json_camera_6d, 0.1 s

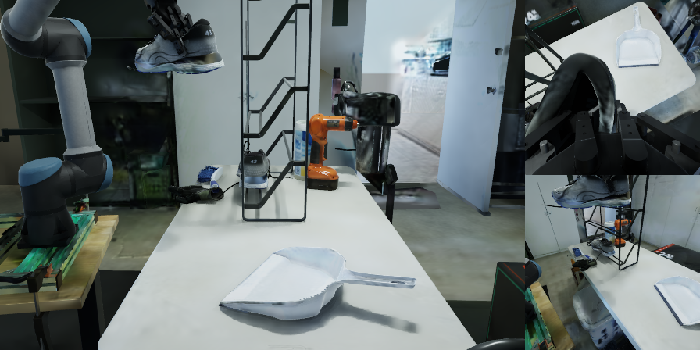R -181 -291 991, 40 91 10, -48 30 -83, 10. Camera 447, 0 -96 -27
{"arm": {"position": [-0.181, -0.291, 0.991], "rotation": [0.782, -0.286, -0.554, -0.477, 0.298, -0.827], "gripper": 0.010}}

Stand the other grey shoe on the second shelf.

{"arm": {"position": [-0.229, -0.344, 1.020], "rotation": [0.704, -0.255, -0.663, -0.613, 0.253, -0.749], "gripper": 0.000}}
